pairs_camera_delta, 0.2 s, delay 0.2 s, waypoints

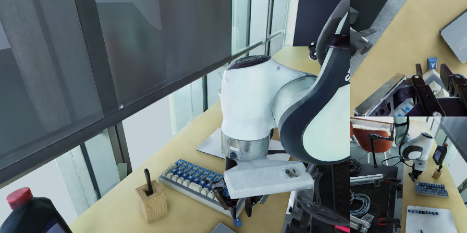R 152 219 490, 9 91 41, -99 13 -5, 32. Camera 450, -9 -91 -41

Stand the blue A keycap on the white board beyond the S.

position x=-6 y=+5 z=+1 rotation rx=-0.3 ry=-0.3 rz=+0.0 grip=+1
